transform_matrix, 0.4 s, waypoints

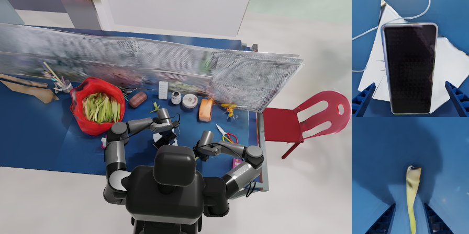R 289 -190 13, -1 0 -100, 74 67 0, 41. L 383 56 43, 0 0 -100, -65 -76 0, 101. Camera -110 -35 1319, 47 2 -88, 8 -100 2
right matrix: -0.673 0.739 -0.007 0.289 0.739 0.673 0.002 -0.190 0.006 -0.004 -1.000 0.013; gripper: 0.041
left matrix: 0.757 -0.653 0.001 0.383 -0.653 -0.757 0.002 0.056 -0.001 -0.002 -1.000 0.043; gripper: 0.101

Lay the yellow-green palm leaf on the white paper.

right matrix: -0.674 0.738 -0.004 0.290 0.738 0.674 0.002 -0.191 0.004 -0.002 -1.000 0.012; gripper: 0.040
left matrix: 0.757 -0.654 0.001 0.383 -0.654 -0.757 0.001 0.056 0.000 -0.002 -1.000 0.043
